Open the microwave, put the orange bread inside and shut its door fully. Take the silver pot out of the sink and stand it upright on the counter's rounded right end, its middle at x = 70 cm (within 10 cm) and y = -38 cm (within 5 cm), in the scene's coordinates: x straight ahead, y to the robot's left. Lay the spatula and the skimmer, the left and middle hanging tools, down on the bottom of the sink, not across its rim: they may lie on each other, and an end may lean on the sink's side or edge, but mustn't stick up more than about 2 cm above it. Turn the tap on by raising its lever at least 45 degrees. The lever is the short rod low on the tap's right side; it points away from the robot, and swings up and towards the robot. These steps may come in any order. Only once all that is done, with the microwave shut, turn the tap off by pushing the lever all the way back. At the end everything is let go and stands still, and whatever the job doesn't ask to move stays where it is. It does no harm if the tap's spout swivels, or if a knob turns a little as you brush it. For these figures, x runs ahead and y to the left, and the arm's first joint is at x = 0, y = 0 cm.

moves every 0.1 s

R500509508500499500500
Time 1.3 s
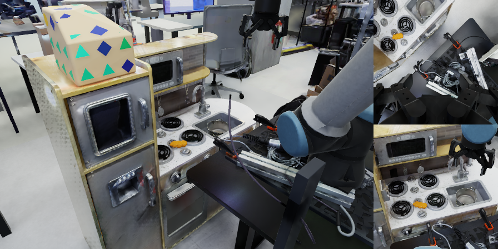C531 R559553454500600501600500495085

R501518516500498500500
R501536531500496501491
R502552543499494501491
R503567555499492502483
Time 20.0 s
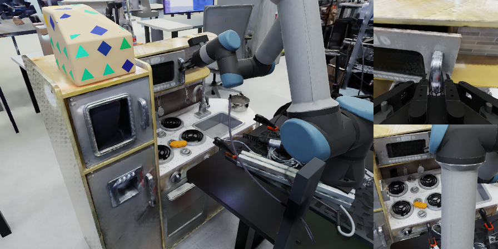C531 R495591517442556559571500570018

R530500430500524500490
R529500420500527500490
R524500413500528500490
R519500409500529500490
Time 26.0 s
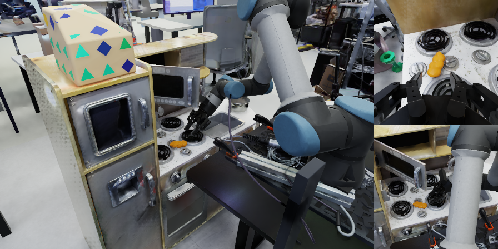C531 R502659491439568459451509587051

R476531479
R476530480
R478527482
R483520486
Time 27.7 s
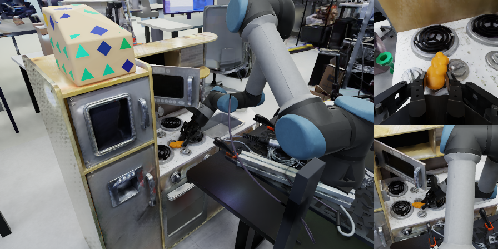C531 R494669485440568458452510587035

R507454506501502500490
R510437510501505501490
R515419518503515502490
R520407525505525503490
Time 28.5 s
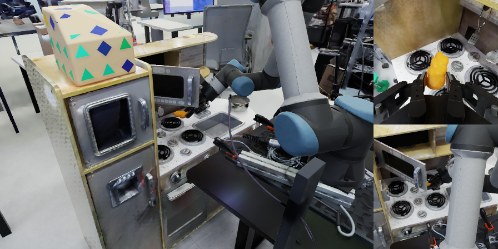C531 R500632495427567489488503599035

R486389533506556517490
R472395532506556520490
R455419535505546519490
R442440538505537518490
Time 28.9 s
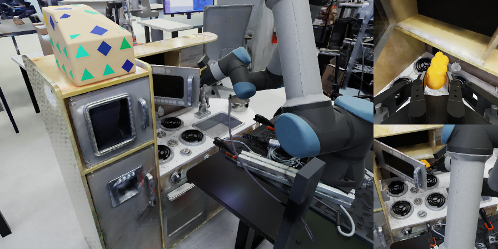C531 R496612502423560521526499597034

R434463540504526515490
R431482541504517512490
R432496539503510509490
R435505537503507507490
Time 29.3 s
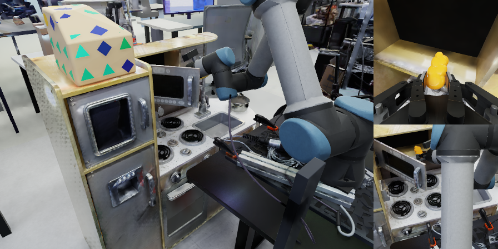C531 R481603512423549540546500589034

R446510531502504504490
R457513525502502503490
R469512518
R479511513
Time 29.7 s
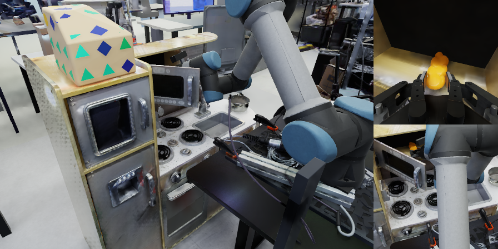C531 R467606520422546543549500587034

R487507508
R493504505
R496502503
R498500502
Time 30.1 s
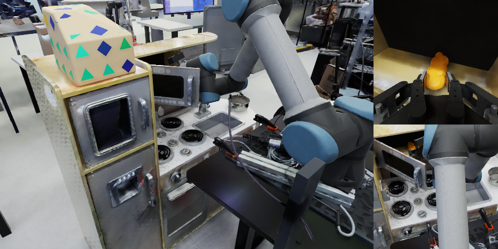C531 R465608521422546543549500587034

hold
hold
hold
R502499499500500500520
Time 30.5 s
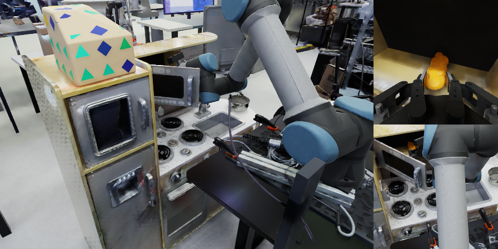C531 R464608522422545543549500587034

R502499499500500500520
R513496493500500500520
R524493487500500500520
R541487479500501499514
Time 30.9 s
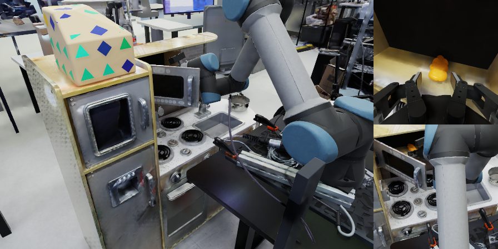C531 R467608520422546543549500587054

R554483472
R570480465498502497490
R582477459497503494490
R591476454495505492479
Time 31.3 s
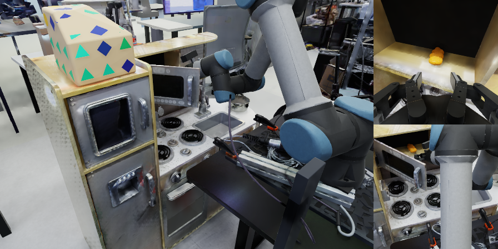C531 R482603513424548544550500587048

R598475450493506490479
R597477442493509489476
R596479435492511489477
R587483424493514490479
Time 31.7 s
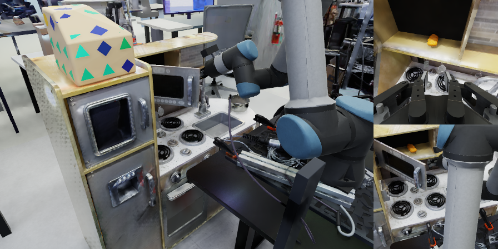C531 R505597500432557546556500583026

R580487415493517491480
R568491405494521493484
R558494398495524494485
R533498397496526496488
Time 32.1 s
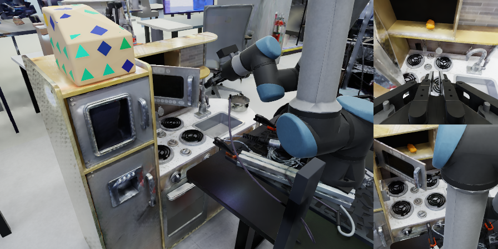C531 R521595481442563551567500575012

R510500398498528497488
R476502411499528499494
R448503423501527500495
R436503440502524501500
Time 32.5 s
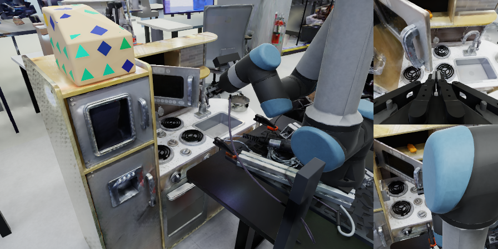C531 R521595458457566561582500558001

R430503453502521502500
R443502472502516501500
R458502488502511501499
R475501500501507501499
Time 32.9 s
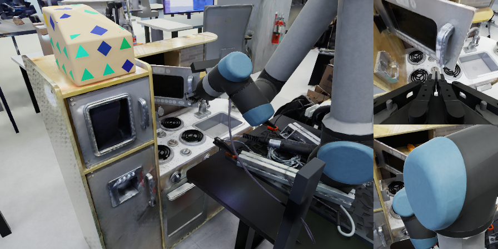C531 R506596449467565569590500543001

R487501507501504500499
R494501508
R497501506
R499501504
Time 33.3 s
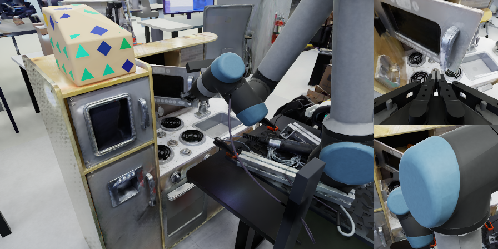C531 R502596450469564570592500540001

R500501503
R500500502
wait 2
R502500513500499500499
R504500525
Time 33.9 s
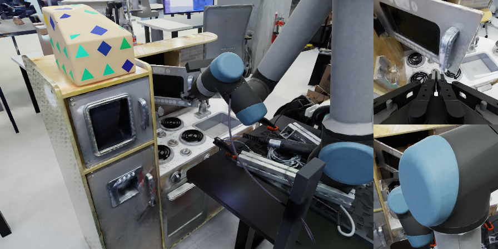C531 R503596451470564570592500540001

R509500544500495500499
R513499559500492500499
R513499571500489500499
R513499578500487500499
